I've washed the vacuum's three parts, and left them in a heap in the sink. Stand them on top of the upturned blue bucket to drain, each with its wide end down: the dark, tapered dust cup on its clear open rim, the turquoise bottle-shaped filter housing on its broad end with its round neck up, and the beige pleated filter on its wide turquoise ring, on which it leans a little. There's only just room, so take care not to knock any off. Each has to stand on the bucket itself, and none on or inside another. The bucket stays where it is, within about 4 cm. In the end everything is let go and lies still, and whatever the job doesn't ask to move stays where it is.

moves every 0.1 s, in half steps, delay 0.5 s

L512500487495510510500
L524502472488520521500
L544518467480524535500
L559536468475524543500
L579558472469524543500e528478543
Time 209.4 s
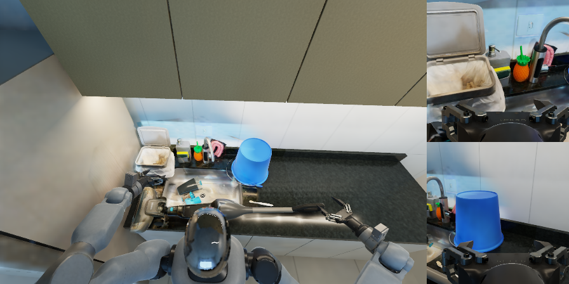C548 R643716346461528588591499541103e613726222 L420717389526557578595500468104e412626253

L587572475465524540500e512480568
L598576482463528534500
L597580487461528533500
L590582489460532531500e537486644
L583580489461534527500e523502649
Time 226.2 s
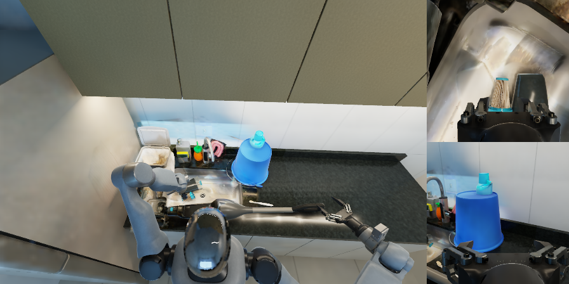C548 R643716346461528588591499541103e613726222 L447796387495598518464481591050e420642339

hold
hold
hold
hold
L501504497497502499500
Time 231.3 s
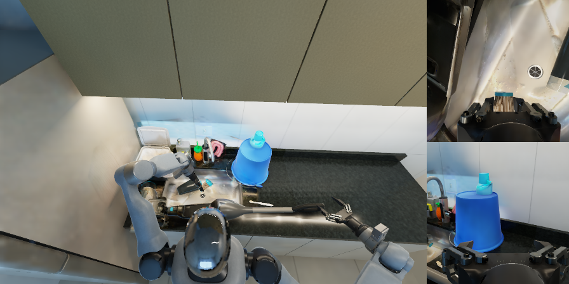C548 R643716346461528588591499541103e613726222 L489773390548586482458540581034e416650344

L576424494476466464490e487492488
L573422485474466463490e493488486
L567422480475468464490
L564422477470472464490
L568418476469476462490
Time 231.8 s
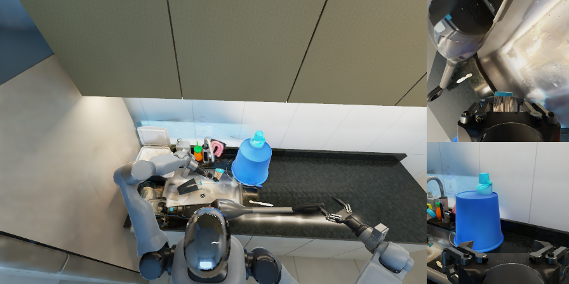C548 R643716346461528588591499541103e613726222 L513753396579561491452569554034e414651344

L568418478466480465490
L568418476463484467490
L568414478460490465490
L568416478458496466490
L567416485456500467490
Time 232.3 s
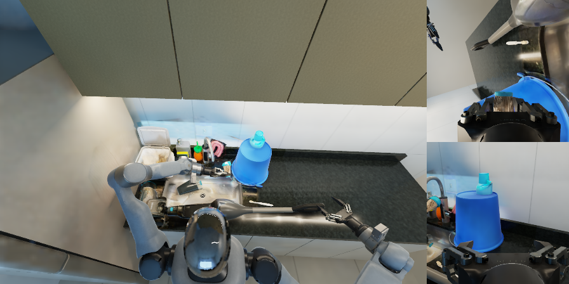C548 R643716346461528588591499541103e613726222 L531731393595529505470593521034e411650342

L566416489454504467490
L563426505453502470490
L563436516453500470490
L559452530454500472490e521560546
L557464541452498473490e516576550
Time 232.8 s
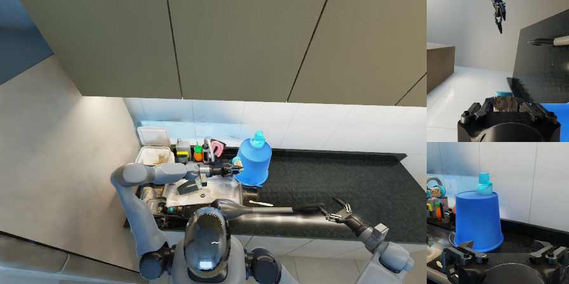C548 R643716346461528588591499541103e613726222 L549708389600501508501598481034e412654345

L549474561450494473490
L551486565449494476490
L550494574449492476490e531584540
L549496578449492476490e529596539
L541498574452492479490
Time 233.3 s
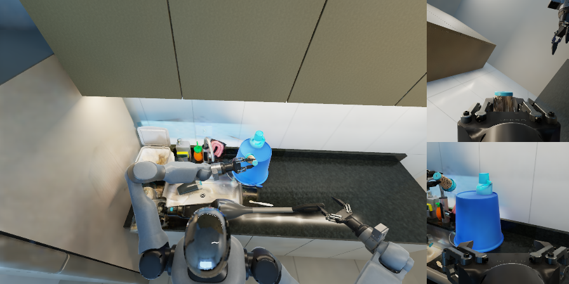C548 R643716346461528588591499541103e613726222 L564693395597479514525576440034e420664354

L537496563460494483490
L529496547472496487490e521568516
L522498537479496488490e511568513
L506498523487496494490
L503498508
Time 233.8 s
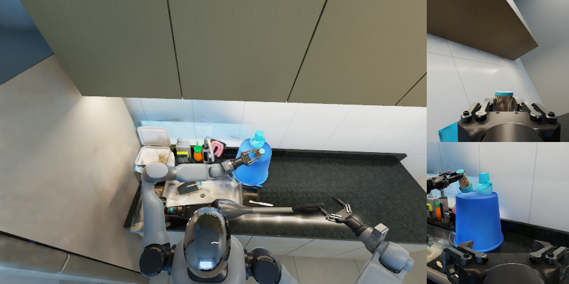C548 R643716346461528588591499541103e613726222 L577692413590470532542534416034e427682363

L501496502
hold
hold
hold
hold
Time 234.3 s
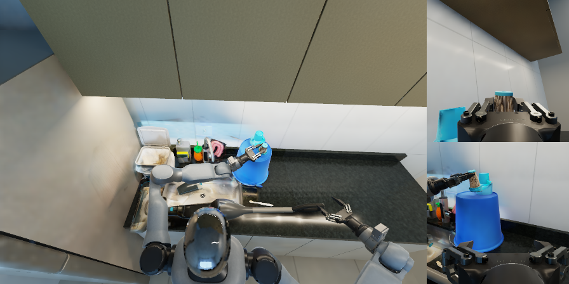C548 R643716346461528588591499541103e613726222 L581691420587469540546517413034e431694366

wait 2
L502510499
L504520499
L504518499e497536503
L502520499e494542502
L497516503
L499520503
L499514503
L500516500e496534499
L499516498e494538500
L497518503
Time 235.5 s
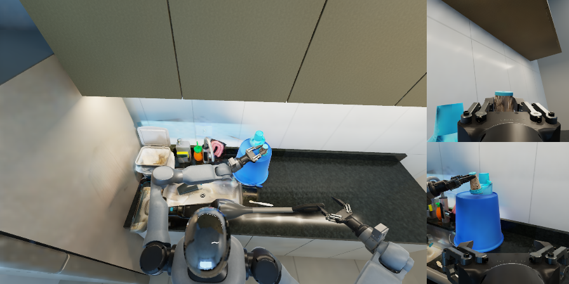C548 R643716346461528588591499541103e613726222 L582695420587469540546516413034e431699367

L499510503
L498504501
hold
L499502498500500500522
L499502498500500500522
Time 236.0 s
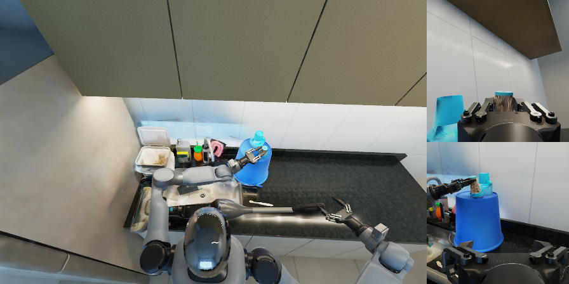C548 R643716346461528588591499541103e613726222 L582698420586470540546516413034e431703367

L501502497500500500519
L500502500500500500506
L500502500
hold
hold
